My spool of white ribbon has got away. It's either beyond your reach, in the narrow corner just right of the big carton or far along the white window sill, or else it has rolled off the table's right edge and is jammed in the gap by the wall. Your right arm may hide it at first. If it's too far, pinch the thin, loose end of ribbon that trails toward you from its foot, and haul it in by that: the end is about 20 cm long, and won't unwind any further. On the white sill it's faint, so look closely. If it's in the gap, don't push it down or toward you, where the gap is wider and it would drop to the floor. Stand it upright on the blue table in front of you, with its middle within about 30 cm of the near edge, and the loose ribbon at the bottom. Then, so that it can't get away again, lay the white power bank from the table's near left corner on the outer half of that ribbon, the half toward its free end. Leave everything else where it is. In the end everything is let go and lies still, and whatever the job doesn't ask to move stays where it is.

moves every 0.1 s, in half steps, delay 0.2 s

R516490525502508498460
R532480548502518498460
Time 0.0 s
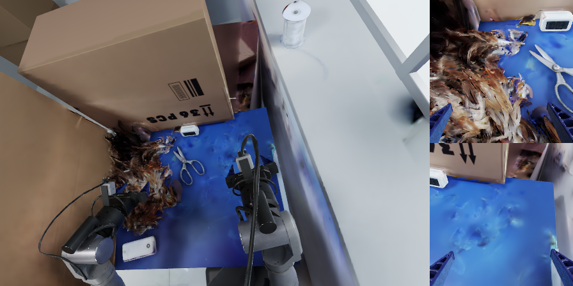C564 R483666298478558578596500527104e506662196 L369671283498560580600502501104e374664176

R537474559504520498471e529484558
R523484538502512498489e547484536
R523486536502510496500
R530480550504516496500
R537474559504520496500e518476555
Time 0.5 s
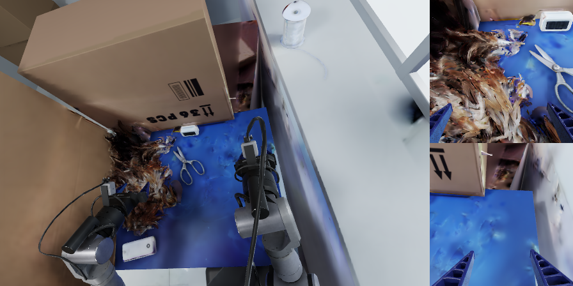C564 R491662309491557582599498513060e511659207 L369671283498560580600502501104e374664176

R521484536502512498500e529478538
R523484536502512498500
R532480550504518498500
R541474557504520496500
R525486536502512498500e508480531
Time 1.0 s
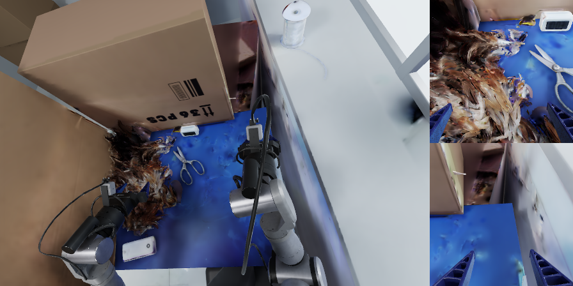C564 R498658320503555583600495499060e513655216 L369671283498560580600502501104e374664176

R529488534502510500500e516480525
R541486543502510500500
R552478550504512502500
R533486532502510502500
R534490527502508502500
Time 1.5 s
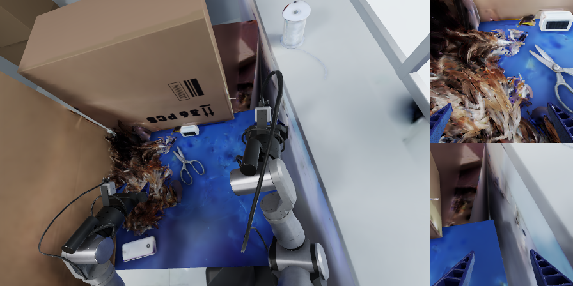C564 R509653333515553584599494486060e514649225 L369671283498560580600502501104e374664176

R549488536504508502500
R561486541504510502500
R536492527502506502500
R536490527502506502500
R549488536502508502500
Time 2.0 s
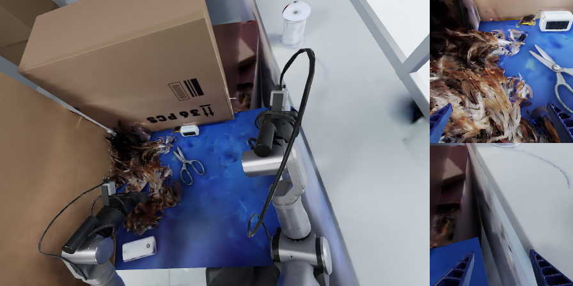C564 R519650341520551584598496479060e516645230 L369671283498560580600502501104e374664176

R557484540502510502500
R538490527502508502500
R530492522502506502500
R530492522
R530490522502506500500
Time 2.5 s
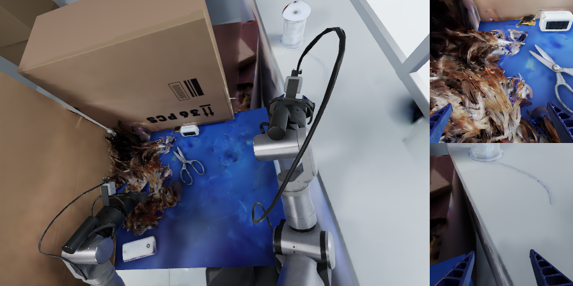C564 R529648348524550583596498473060e518640235 L369671283498560580600502501104e374664176

R523494516
R517496513502504502500
R517494511
R513494509
R513494509
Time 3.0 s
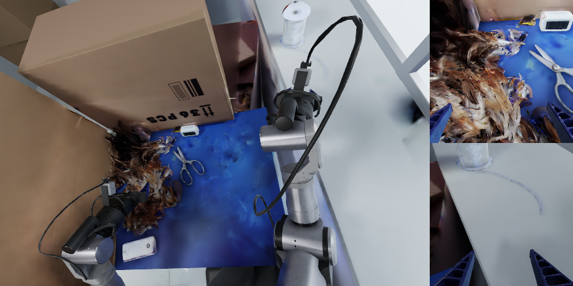C564 R535646352527549583595499470060e518637237 L369671283498560580600502501104e374664176

R511496509
R511496507500502500500
R511496507
R508496505
R504496502
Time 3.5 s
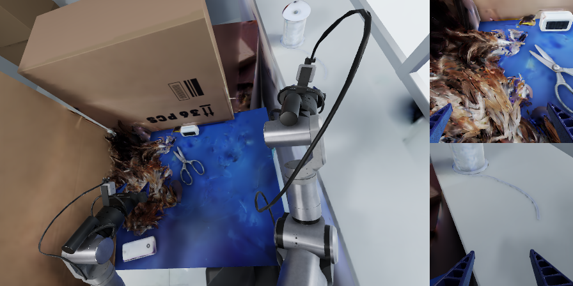C564 R537646354527549583595499469060e519635238 L369671283498560580600502501104e374664176

hold
hold
hold
R527506512506502500475
R552514524510502497475
R562524521508502497486
